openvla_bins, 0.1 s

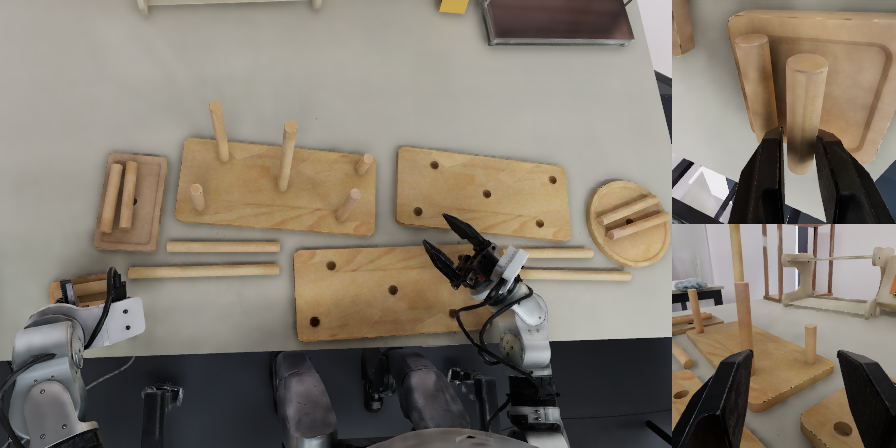R 145 13 664, -73 -68 -8, 62 -71 33, 46. L -350 115 614, -42 -8 91, 9 99 13, 14. Camera 704, 16 -26 -95

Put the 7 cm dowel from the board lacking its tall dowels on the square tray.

128 128 128 128 128 128 145 128 128 128 128 128 128 85
